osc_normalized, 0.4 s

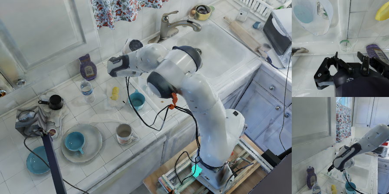R 745 -9 307, 53 -4 -85, 8 100 0, 78. Camera -115 473 1461, 42 -33 -85, -61 -79 0

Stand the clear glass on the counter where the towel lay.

[0.013, -0.003, -0.063, 0.000, 0.000, 0.000, -0.79]
